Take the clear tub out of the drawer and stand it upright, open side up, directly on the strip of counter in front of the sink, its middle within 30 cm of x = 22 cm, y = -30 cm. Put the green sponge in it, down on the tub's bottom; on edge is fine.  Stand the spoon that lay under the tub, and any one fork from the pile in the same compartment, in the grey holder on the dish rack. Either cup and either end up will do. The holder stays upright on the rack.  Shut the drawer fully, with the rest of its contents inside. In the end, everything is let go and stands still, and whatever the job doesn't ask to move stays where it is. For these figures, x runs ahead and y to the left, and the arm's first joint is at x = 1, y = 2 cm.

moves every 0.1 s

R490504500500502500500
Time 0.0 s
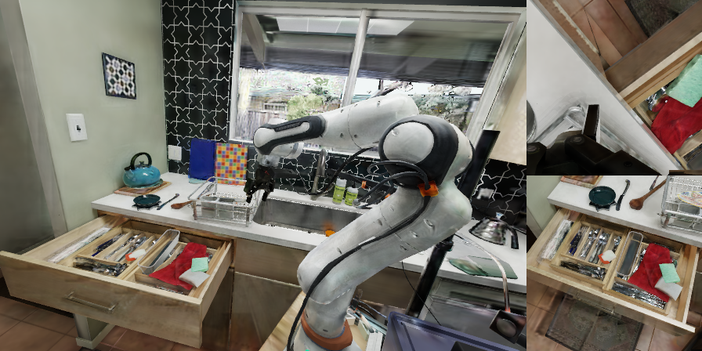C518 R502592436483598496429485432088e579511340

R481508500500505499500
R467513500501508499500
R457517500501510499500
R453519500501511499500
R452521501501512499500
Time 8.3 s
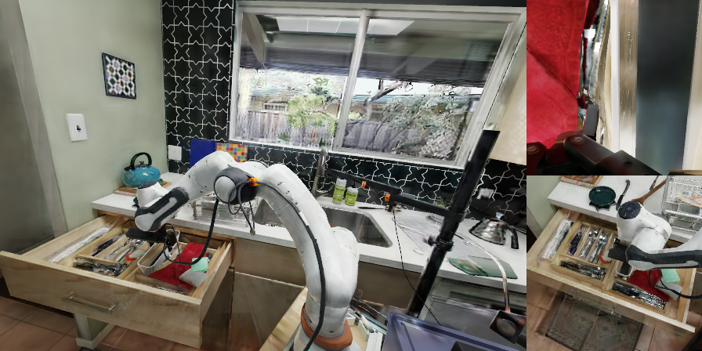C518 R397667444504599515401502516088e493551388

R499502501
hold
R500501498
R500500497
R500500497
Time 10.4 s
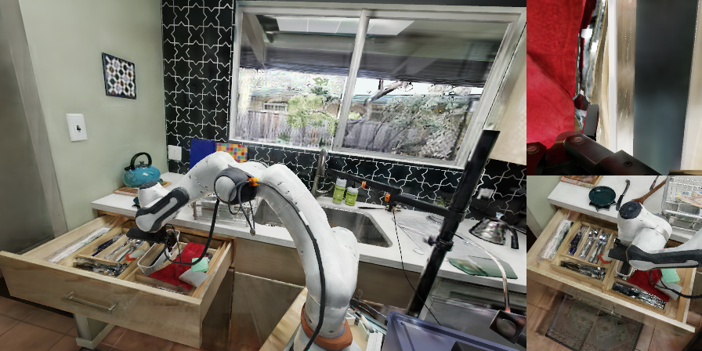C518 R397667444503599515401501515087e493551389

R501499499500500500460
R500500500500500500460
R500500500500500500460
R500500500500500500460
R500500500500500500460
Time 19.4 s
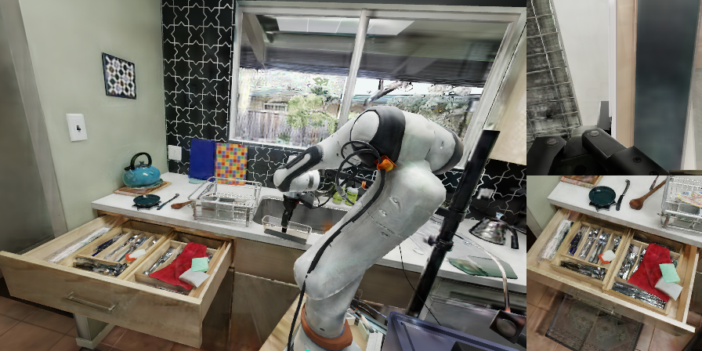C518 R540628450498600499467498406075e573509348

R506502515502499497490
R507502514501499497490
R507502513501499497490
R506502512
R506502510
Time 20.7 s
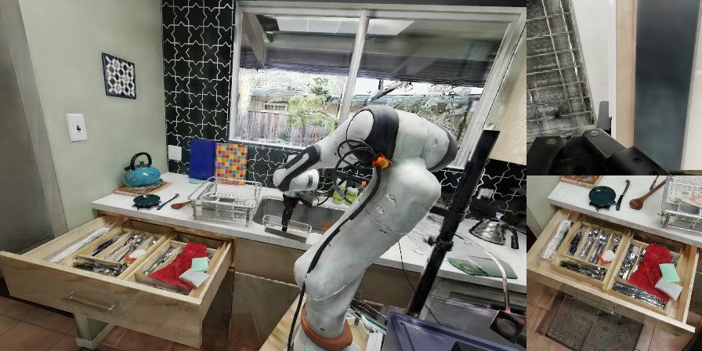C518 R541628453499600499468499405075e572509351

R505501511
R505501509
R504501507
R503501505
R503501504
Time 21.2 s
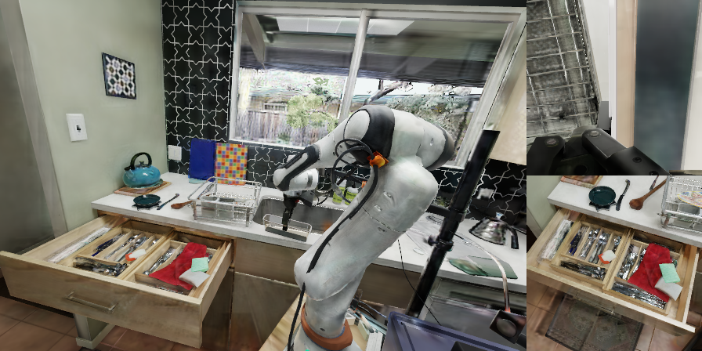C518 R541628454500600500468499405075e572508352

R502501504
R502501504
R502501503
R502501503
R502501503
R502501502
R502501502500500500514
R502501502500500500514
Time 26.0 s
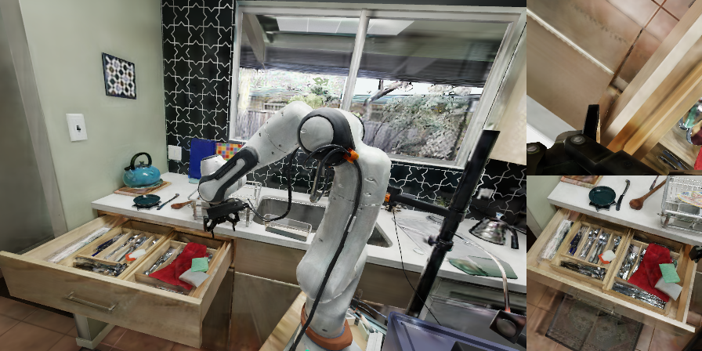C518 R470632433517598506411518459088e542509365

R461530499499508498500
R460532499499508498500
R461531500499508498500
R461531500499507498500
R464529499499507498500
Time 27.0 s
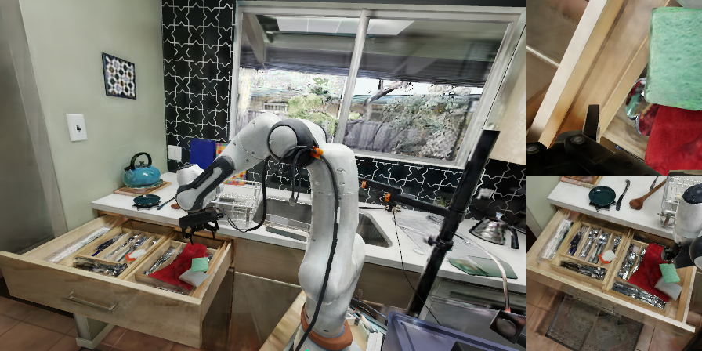C518 R450643432518598505407519469088e527516377

R488517496498504497500
R489517496498504497500
R491516496498504497500
R491516495498503496500
R493515495498503496500
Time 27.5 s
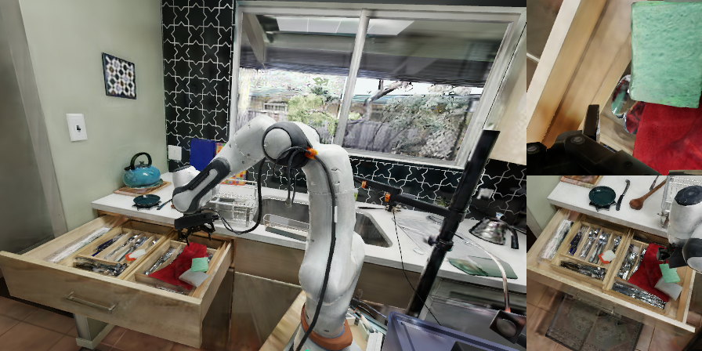C518 R446645432518598505406519471088e524518379

R496514495498503496500
R499512495498502496500
R501511496498502496500
R502511496498502497500
R502511495498502497500
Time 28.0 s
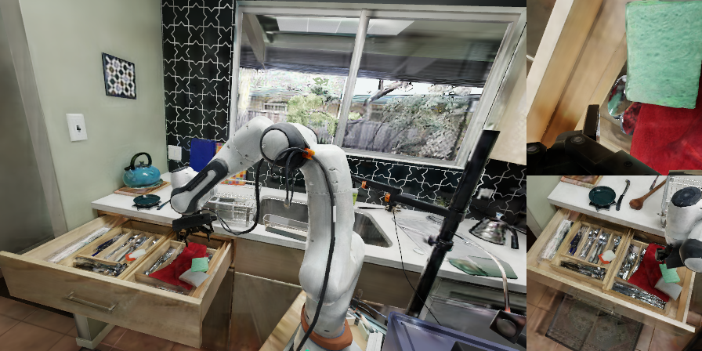C518 R445646432519598505406520472088e522519380

R501510496498502497500
R500507497498501498500
R499504499
hold
hold
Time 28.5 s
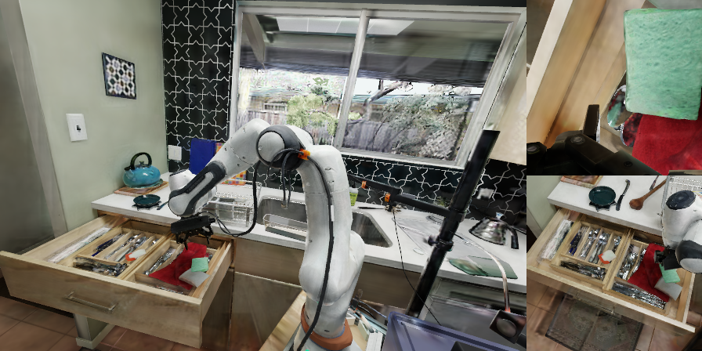C518 R445649431522598503406522473088e520521381

R501498500
R501498499
R501498499
R501498499
R501498499
R502498499
R502498499
R502498499
R502498499
R502498499
R502499499
R501500498
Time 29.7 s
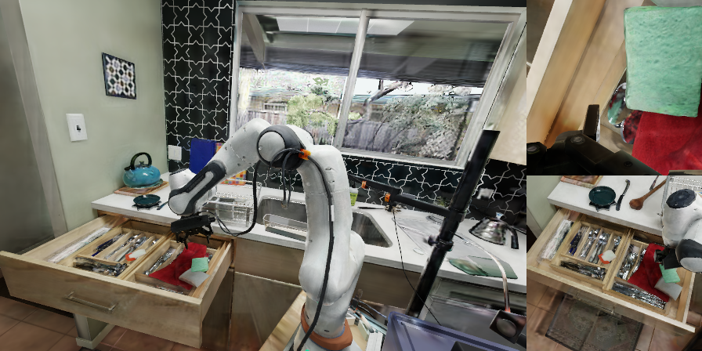C518 R444648431521598504406522473088e521521381

R501501498
R501501498
R501501498
hold
hold
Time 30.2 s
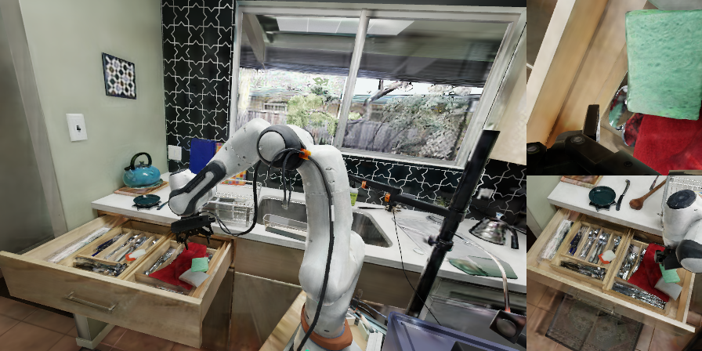C518 R445649431522598503406522473088e521521381

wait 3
R499509505
R498517509500500501500
R496531516500501502500
R494543522
R493542522
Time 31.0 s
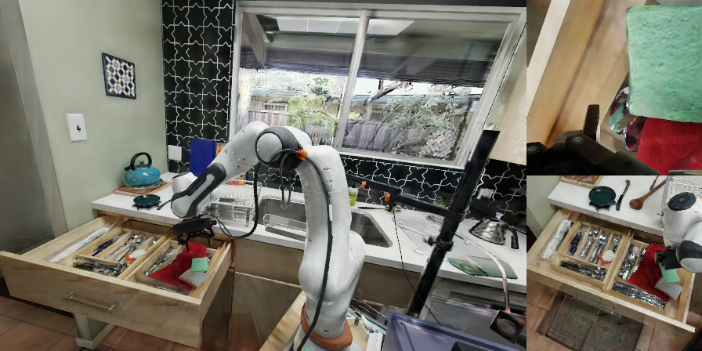C518 R446654433521598502406521474088e519522383

R492544524501500502500
R490540524
R489533522
R490530521
R490527520503499501500
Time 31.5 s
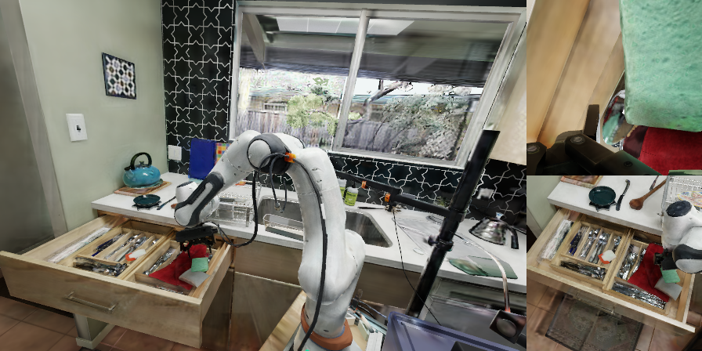C518 R446665436519598500405519475088e515527388

R491525519503499501500
R492523518503499501500
R493521516503498500500
R494520515503498500500
R495519514503498500500
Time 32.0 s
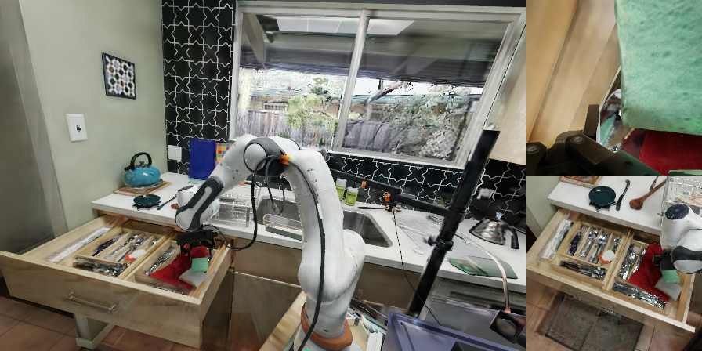C518 R445669438519598500405518476088e513530391

R495519513503498500500
R495519513503498500500
R495517513503498500500
R494514512503498500500
R494511512503498500500
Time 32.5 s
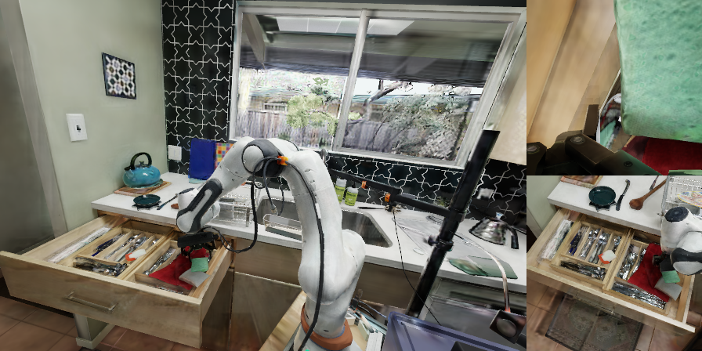C518 R446672438519598500405518476088e512531392

R494510512503498500500
R494509512503498500500
R495509510
R496507506
R497505503
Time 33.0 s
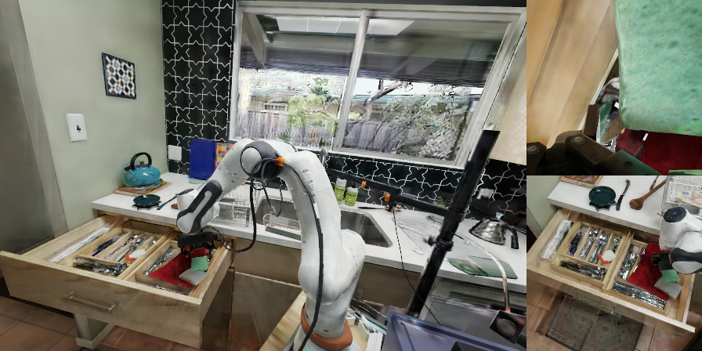C518 R444674442518598503405518474088e511533393

R499504500
R500504499
R501504498
R501504498
R501503498
R501503498
R501503498
R502503498
R502503497
R501503498
R500502499
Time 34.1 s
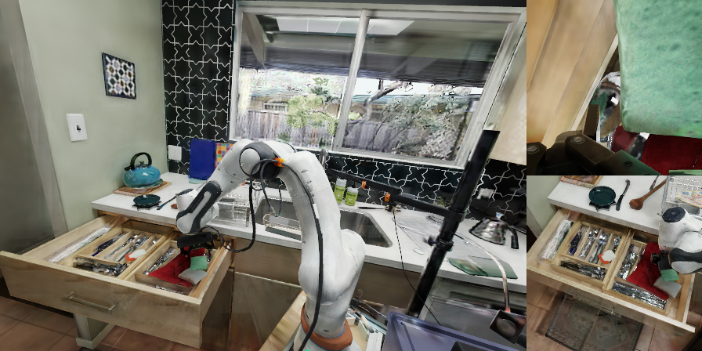C518 R444674442518598503405518474088e510533393

R501502499500501499460
R501502498500501499460
R502502498500501499460
R505504498499501499460
R507504498499501499460
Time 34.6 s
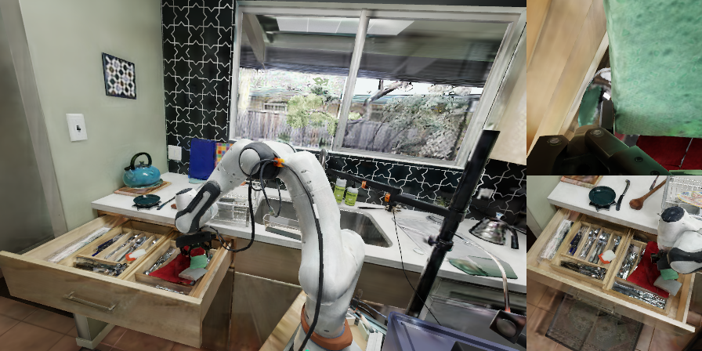C518 R442673442517598504405518474072e510534392

R507504498499501499460
R507504498499501499460
R507504497
R507504497
R507504497
R507504497
R507497497501501498490
R507489496502501498490
R507479494503501498490
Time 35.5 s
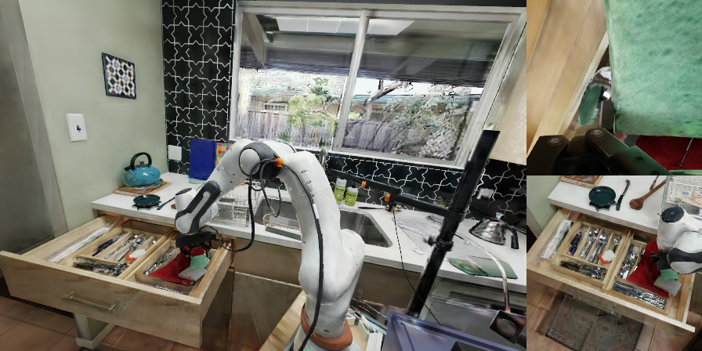C518 R442673442518598505405518474072e510534392

R507469492503501498490
R508460487502501498490
R509454483501502498490
R512460484501502498490
R514469486
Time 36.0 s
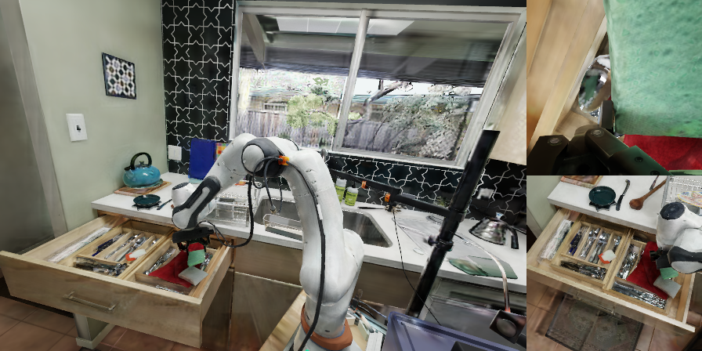C518 R440666442517598508405519474072e512530389

R515478487
R515485489499502497490
R514487490499501497490
R510487491
R506489493
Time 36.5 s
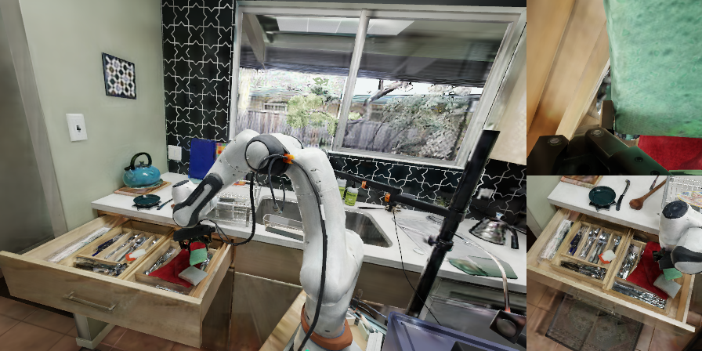C518 R443661440520598508405521475072e514527386

R503493495
R500497497
R499501498
R498503499
R497503500
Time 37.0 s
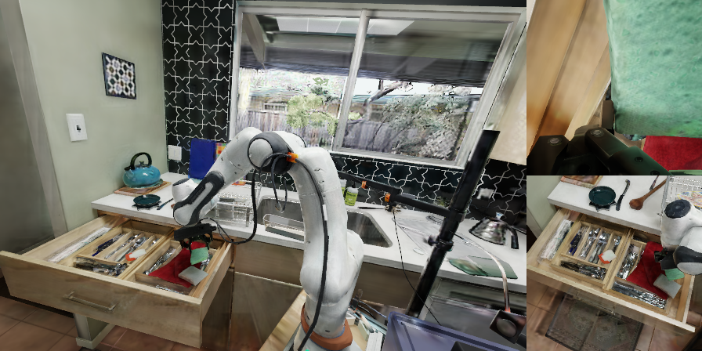C518 R444660438520598508406521475072e516525385

R497503501
R497502501
R497502502
R497502502
R497502502
R497502502
R497502502
R498502502
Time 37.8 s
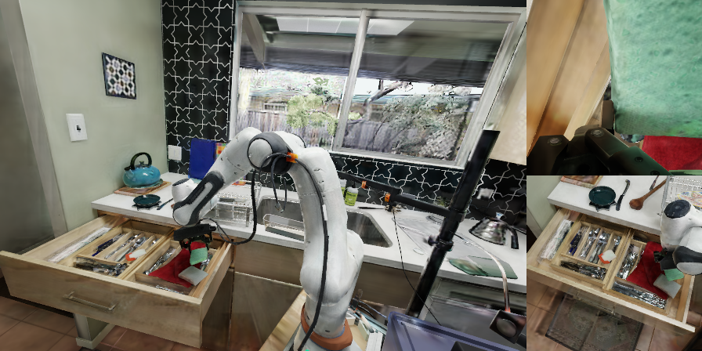C518 R444660438520598508405521475072e515526385

R498501502
R499501502
hold
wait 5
R505488500502499500490
R510477500504499499490
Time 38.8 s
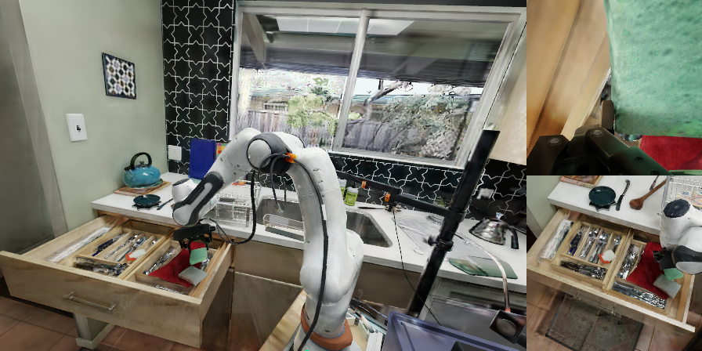C518 R443660439520598508405521475072e515526386

R520456500509498498490
R531437500513497497490
R544424499516496495490
R540439496513498496490
R546440495514498496490
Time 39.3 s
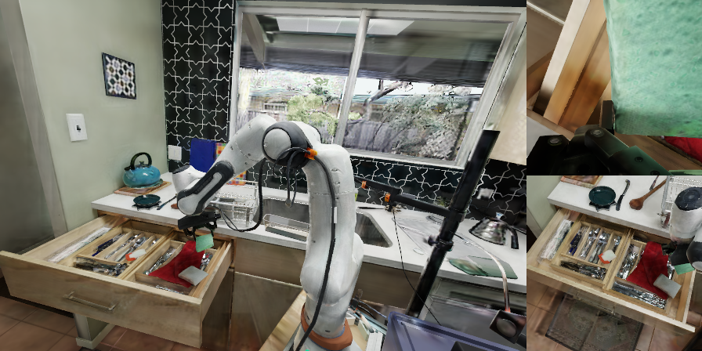C518 R449643441521596518407525474072e524518378

R553443497516498496490
R562440500519497495490
R569438500520497496490
R555454497515498497490
R558455497515498498490
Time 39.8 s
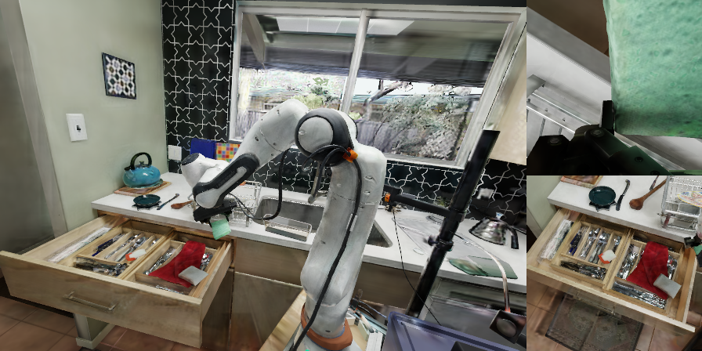C518 R465623443525590536410535475072e541509365

R561455499515497498490
R568450502518496497490
R574446502519496497490
R557459499514497499490
R558459499514497499490
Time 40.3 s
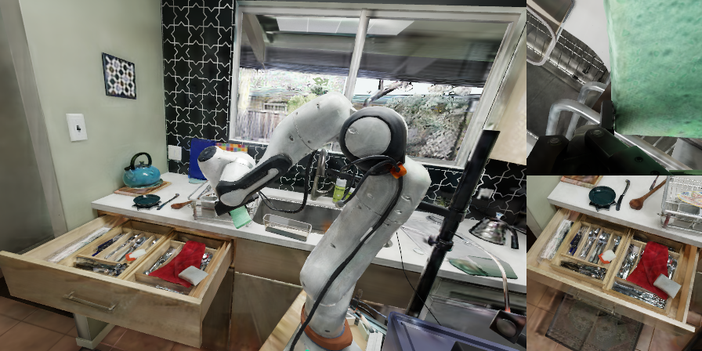C518 R484607446527581552412543478072e559507351

R554466502513497499490
R555469506514496498490
R555473508513495498490
R544480505511496498490
R542485509510495499490
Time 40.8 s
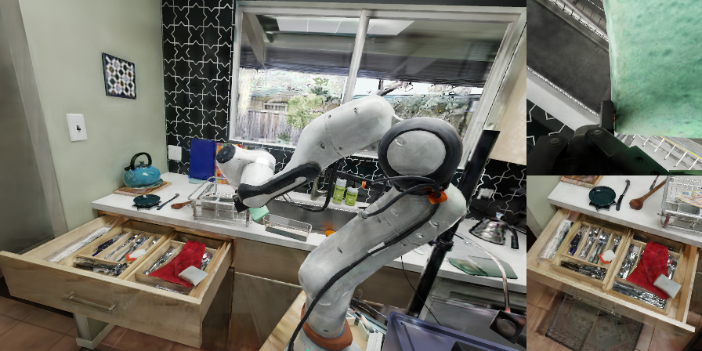C518 R503595449528571565414549484072e574511338

R540489513511494499490
R543491518512494499490
R535495514510494500490
R534499516509494500490
R533503518510493500490
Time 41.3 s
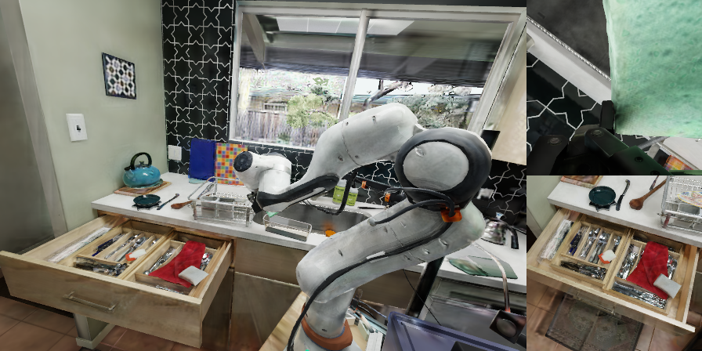C518 R517592457529561574417555488072e579514330

R536505523511493500490
R529507518509494502490
R528509517508495502490
R527509518509494502490
R527509519509494502490
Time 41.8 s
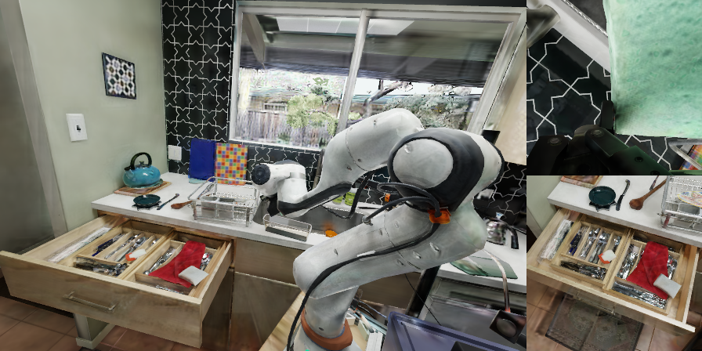C518 R530592467528550582420559491072e578515327

R525517517508495502490
R522524515507495502490
R512533508504495502490
R505540502501496503490
R498541497499496504490
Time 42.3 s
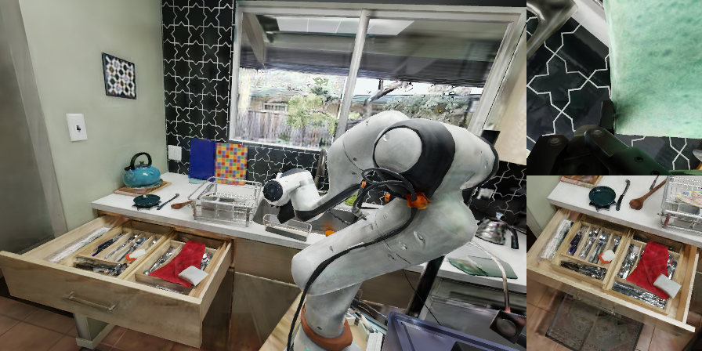C518 R539597472528542586421561495072e575513330

R495538495498496504490
R494532494498497504490
R494524494498497504490
R494520494499497503490
R494518494499497503490
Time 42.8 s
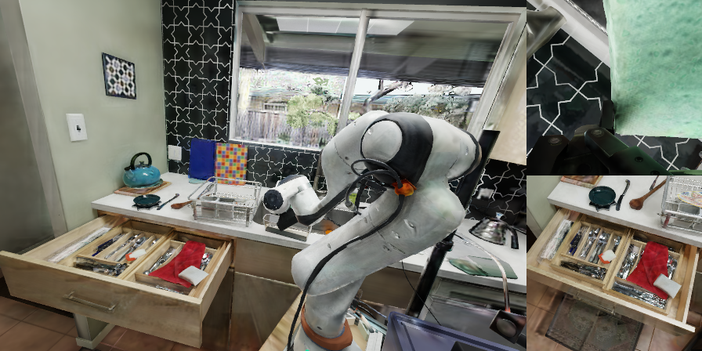C518 R540606472527543586420560494072e572511335

R494518494499497503490
R495519494499497503490
R495519494499497503490
R495519493499497503490
R494516493499497503490
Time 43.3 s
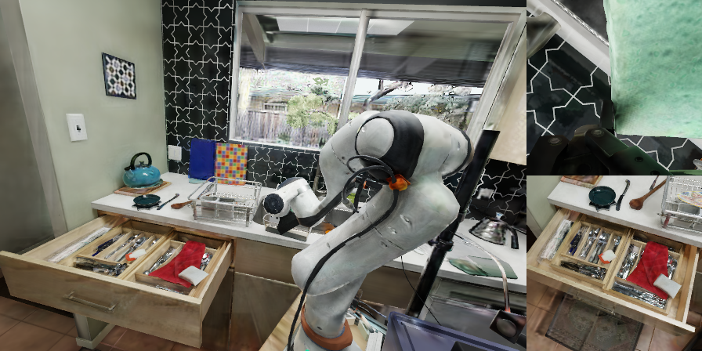C518 R540610472526544586420560494072e570510338

R494513494500498502490
R494510494500498502490
R494508494500498502490
R494507495500497502490
R494506495500498502490
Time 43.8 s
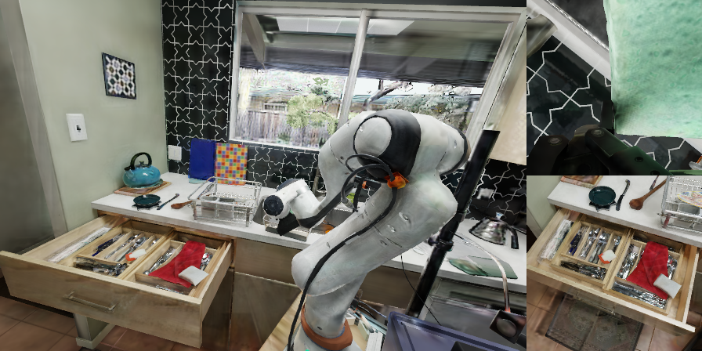C518 R540611471526544586420560493072e570510339

R495506495
R497504496
R499502498
hold
hold
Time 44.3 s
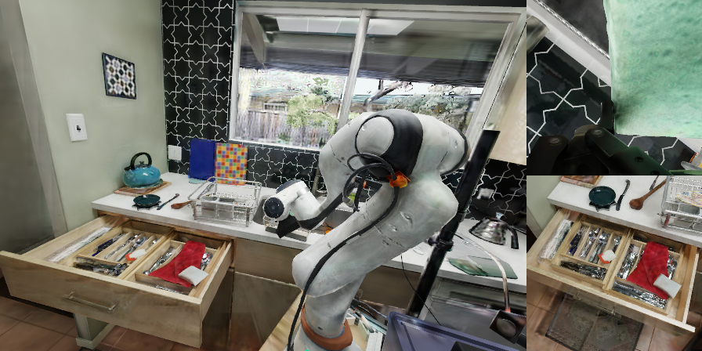C518 R538613470524545586419558492072e571510339

hold
hold
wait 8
R500499500500499500514
R500499500500499500513
R500499499500500500513
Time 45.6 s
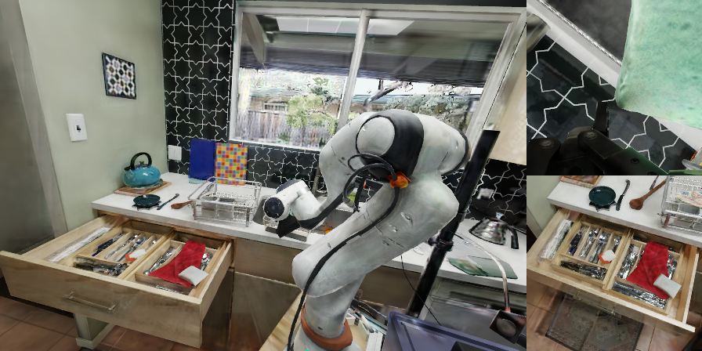C518 R538613470524544586419558492082e571510339

R500500499500500500507
hold
hold
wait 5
R502498504500505507500
R503496508501511513500
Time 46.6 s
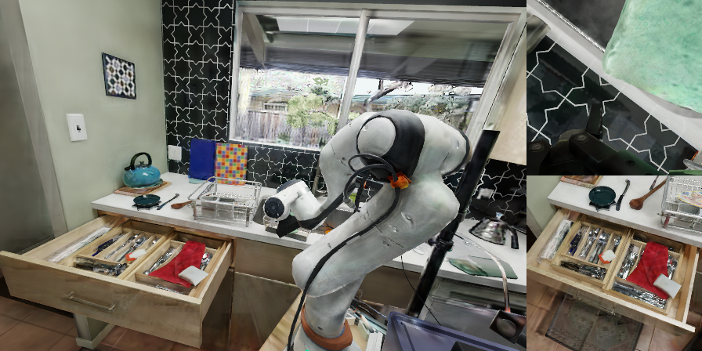C518 R538613470524545586419558492085e571510339

R504495512501515518500
R503494516501517520500
R502497517501518522500
R500501517501518522500
R499508516503516523500
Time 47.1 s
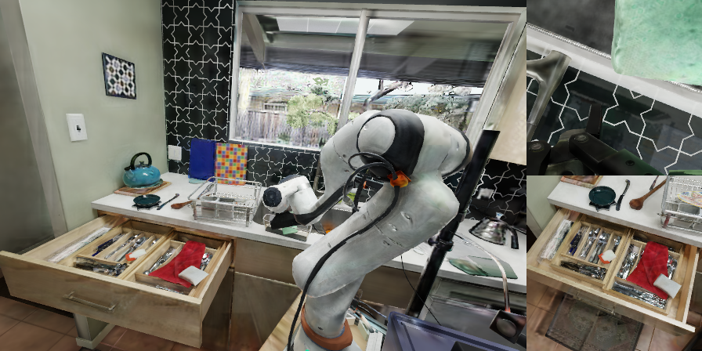C518 R541609473529549582407534513085e572510340

R498513515504514524500
R492517511505511524488
R485517509505508523488
R476516507504503519476
R469516505503500515486
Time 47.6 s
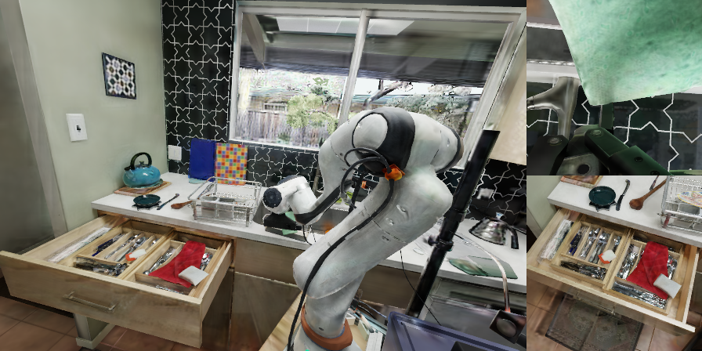C518 R539612475526549583404507526068e571509344

R466518503501497511474
R466520502499496508484
R474517503498497505488
R481512503498498504494
R486506503498498503500
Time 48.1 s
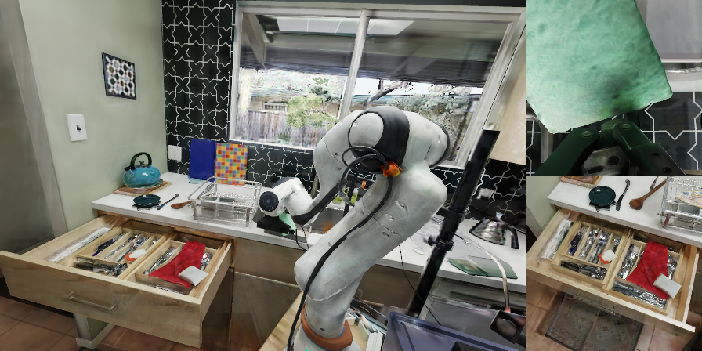C518 R531615474521550584403500524047e570508347

R493493501498498502500
R499481499498499502500
R500482499
R501485499
R500493499
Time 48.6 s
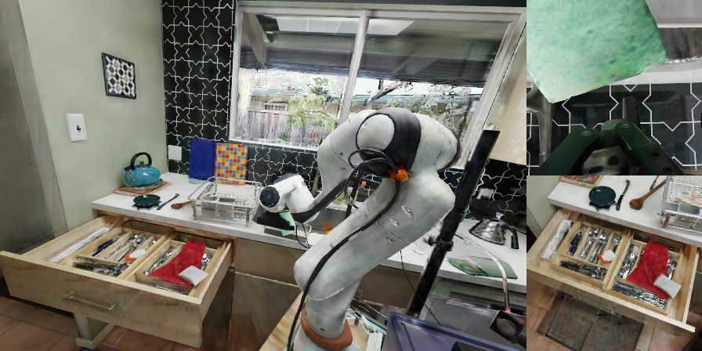C518 R531610474520549585403498524047e573509344

R500500498497499501500
R500503498496499500500
R500504498496499500500
R500503499
hold
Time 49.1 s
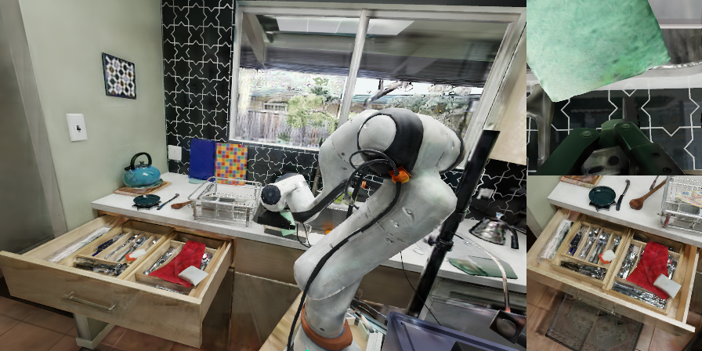C518 R531610474519551584403499523047e573510343

hold
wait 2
R499499502
R500498502
R500499501
hold
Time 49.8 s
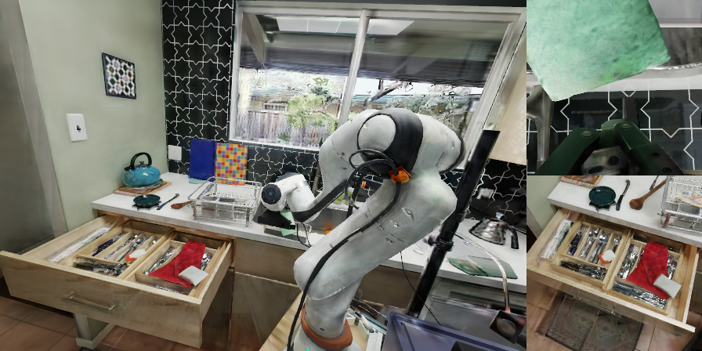C518 R531610474519552583403499523047e573510343

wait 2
R498496496493500502490
R497492491486501504490
R496488487481501505483
R497486485479500506490
R498491482478499506486
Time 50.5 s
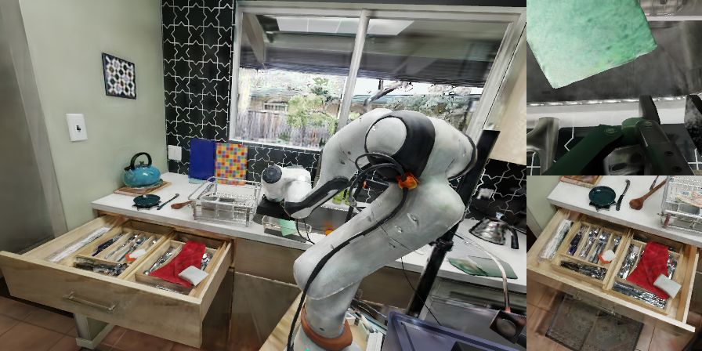C518 R529607471517568571403499525025e576511339

R498498479477499507493
R497505477476499506490
R498511476474500505495
R498515474473500504492
R498517474473501503495
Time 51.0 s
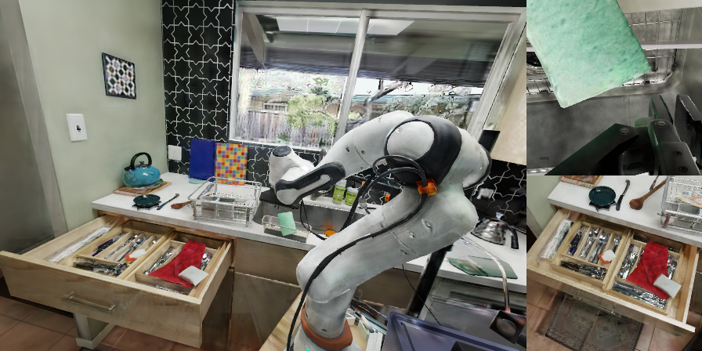C518 R528607464508587548403495525011e584513339

R499518474474501502492
R499517476477500502500
R500515479479500501500
R501513484485500499500
R501512485486501498495
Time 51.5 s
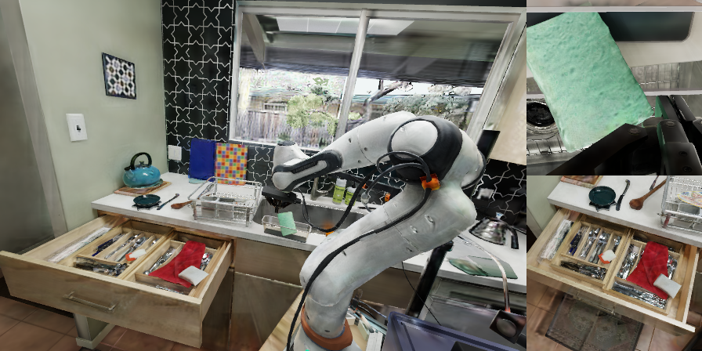C518 R528610459502596528403495525004e588514344

R501513485486501498495
R501514485485501499500
R501513485484501499500
R501512486485501498500
R501510489489501497500
